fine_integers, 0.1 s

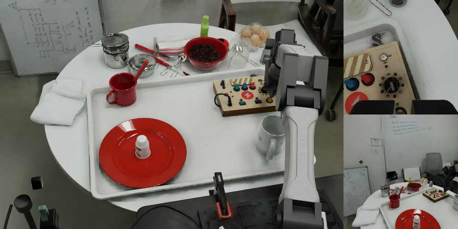R 563 -210 60, 47 -17 -87, -34 -94 0, 0. Camera -277 288 947, 67 -13 -73, -20 -98 0
56280,-20973,5989,29089,-5137,7786,0

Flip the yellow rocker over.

56065,-20989,5899,29126,-5187,7660,0
